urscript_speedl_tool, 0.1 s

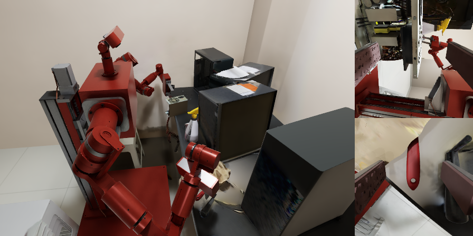R 97 713 495, 18 97 19, 74 0 -67, 62. L -41 667 1284, 34 16 -93, 5 -99 -16, 77. Camera 776, 0 56 83, 100 0 0

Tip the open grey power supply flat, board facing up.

speedl(in_tool([-0.002, -0.004, 0.040, -0.01, 0.01, 0.07]), a=5) # right
rq_move(136) # right
speedl(in_tool([0.000, -0.024, 0.045, -0.29, 0.01, 0.01]), a=5) # left
rq_move(86) # left
